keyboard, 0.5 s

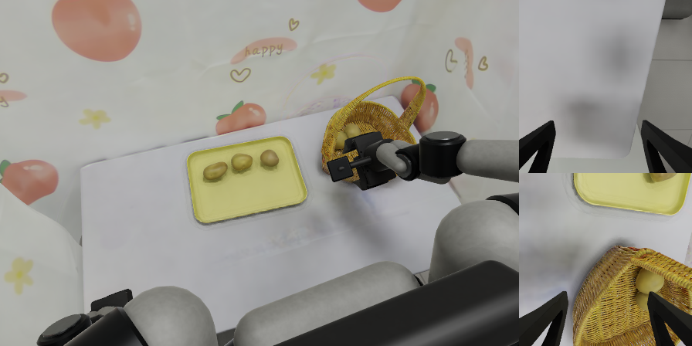R 212 668 372, -27 92 30, -30 -37 88, 66. L -267 753 43, 0 100 0, 34 0 -94, 70. Camera 822, 0 88 47, 100 0 0

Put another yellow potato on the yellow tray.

R> d71 f36 w81 k8 e10 j16 z6
